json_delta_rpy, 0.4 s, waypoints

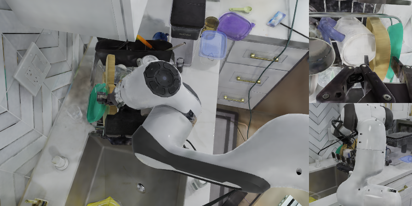R 719 162 196, 49 14 -86, 51 76 41, 44. Camera 400 266 814, 34 -30 -89, -65 -76 1

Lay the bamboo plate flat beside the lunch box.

{"arm": {"position": {"x": 7.2, "y": 0.1, "z": -2.3}, "rotation": {"roll": -0.4, "pitch": -0.2, "yaw": -0.2}, "grip": 0.50}}
